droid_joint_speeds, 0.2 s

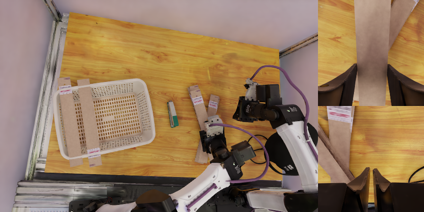R joints 4 105 86 -59 2 8, 355 -287 109, 20 -3 -98, -7 -100 2, 4. L joints -66 135 120 -55 -30 -79, 269 -163 86, 57 -8 -82, 24 -94 26, 43. Camera 302 198 827, 13 -19 -97, -2 -98 19

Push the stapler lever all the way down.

[-0.02, 0.00, -0.01, 0.01, 0.00, -0.01, 0.95, 0.09, 0.08, 0.08, 0.14, 0.04, 0.08, 1.00]
